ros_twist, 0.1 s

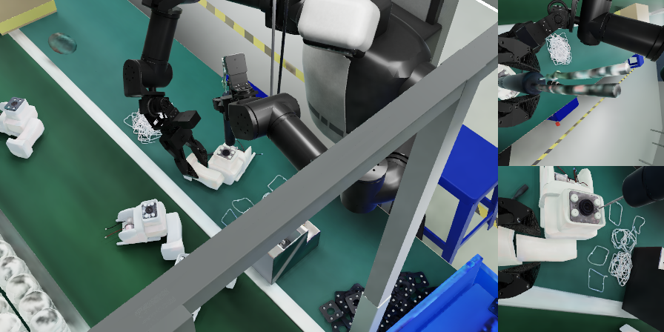R 295 -296 48, -16 52 -84, 95 32 1, 43. L 216 -247 346, -34 -71 -62, -90 43 1, 34. Camera 928 627 1545, -40 -45 -80, -74 67 0

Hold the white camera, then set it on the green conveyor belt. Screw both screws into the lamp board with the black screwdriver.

right_twist: {linear: {x: 0.000, y: 0.000, z: 0.000}, angular: {x: 0.00, y: 0.00, z: 0.00}}
right_gripper: {position: 0.000}
left_twist: {linear: {x: 0.003, y: -0.002, z: -0.008}, angular: {x: 0.00, y: 0.00, z: 0.00}}
left_gripper: {position: 0.000}
